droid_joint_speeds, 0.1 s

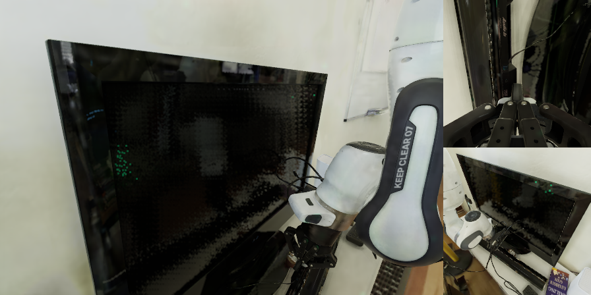R joints -3 29 1 -153 -16 198 -93, 440 34 91, 25 9 -97, 92 28 26, 0. Camera 206 447 535, 77 -56 -30, -58 -81 2

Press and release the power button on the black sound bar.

[0.02, 0.02, -0.01, 0.02, 0.00, 0.01, 0.00, 1.00]
